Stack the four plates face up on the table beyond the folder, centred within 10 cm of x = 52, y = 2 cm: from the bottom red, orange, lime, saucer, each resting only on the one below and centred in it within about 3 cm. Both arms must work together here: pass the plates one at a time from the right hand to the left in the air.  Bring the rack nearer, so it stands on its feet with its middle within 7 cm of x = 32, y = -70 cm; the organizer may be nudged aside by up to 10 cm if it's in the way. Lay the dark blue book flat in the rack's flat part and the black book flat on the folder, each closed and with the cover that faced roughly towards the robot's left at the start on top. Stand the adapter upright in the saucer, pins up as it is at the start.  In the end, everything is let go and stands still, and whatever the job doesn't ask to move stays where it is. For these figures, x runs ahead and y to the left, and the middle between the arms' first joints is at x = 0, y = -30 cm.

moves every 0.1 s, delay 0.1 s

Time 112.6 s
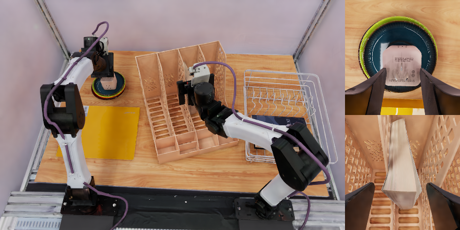C559 R512689398478524595597499523077 L425713432503580560600498499044

L498491494
L498479491
L487462481
L477445471
L462427461
L453410460504502501500
L452400460507504501500
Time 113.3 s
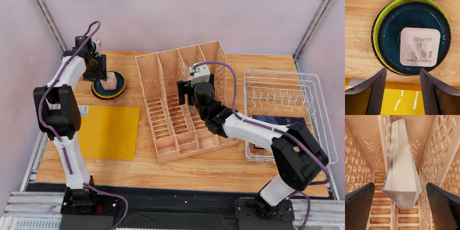C559 R512689398478524595597499523077 L416708424500584554600498503044

L454401460508505500500
L461408454508504501500
L466415449509502501500
L473417443514497503500
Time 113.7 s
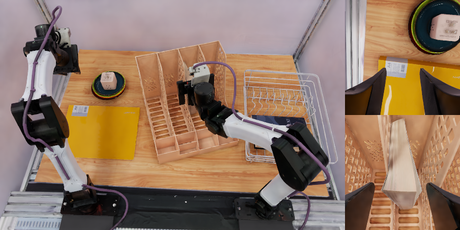C559 R512689398478524595597499523077 L398686414497582557600498507044

L477413441520493505500
L482411439527486508500
L486416438530482509500
L489427448530480509500
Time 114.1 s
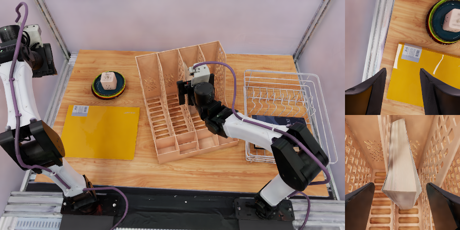C559 R512689398478524595597499523077 L388666395486573567598501519044

L487434459530479508500
L487447473525483507500
L489458482520487505500
L492468492514492504500
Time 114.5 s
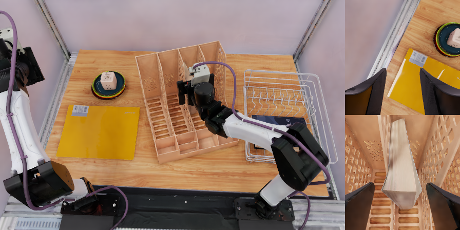C559 R512689398478524595597499523077 L385651381468555577592500538044

L496475497510496504500
L499479499508498503500
L500480498507499503500
L501481498507500503500
